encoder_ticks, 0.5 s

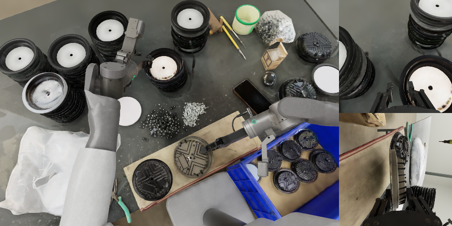R joints 73 61 -93 -115 -24 -29 9, 324 10 87, 4 90 -42, 2 42 91, 29. L joints -91 25 88 -55 -81 45 -14, 691 70 147, 57 -48 -67, -64 -77 1, 29. Camera 267 159 790, 30 -12 -95, -41 -91 -1
2875,2742,989,738,1773,1713,2147,29,1008,2334,3044,1423,1129,2556,1888,29

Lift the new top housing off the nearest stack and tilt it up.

2868,2738,987,742,1764,1716,2140,0,1016,2335,3044,1416,1127,2552,1898,30
